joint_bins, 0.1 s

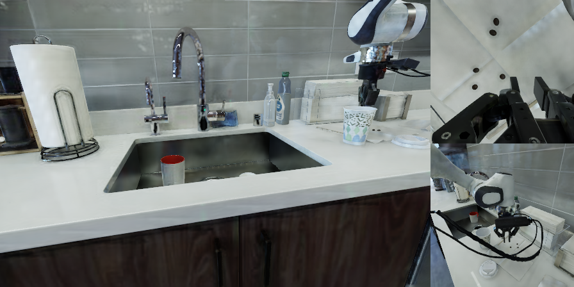R joints -10 17 -19 -111 7 129 -76, 542 -289 79, 0 -2 -100, -68 73 -1, 24. Camera 123 531 231, 85 -43 -32, -46 -89 -4

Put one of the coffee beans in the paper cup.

128 129 128 129 129 128 127 68
